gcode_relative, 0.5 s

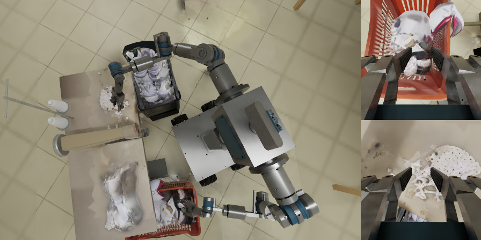R 582 -511 50, 40 10 -91, 22 -97 0, 47. L 483 312 -104, 46 -12 -88, -28 -96 -1, 46. Base. Camera 306 -40 1394, -7 -14 -99, -90 43 0

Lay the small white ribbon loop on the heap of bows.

T1 G91 G1 X-5.0 Y24.4 Z-0.4 A-0.6 B1.7 C-2.1 S48.4
T2 G91 G1 X0.0 Y0.0 Z0.0 A0.0 B0.0 C0.0 S48.1
M100 (base) 0.0 -0.1 0.0
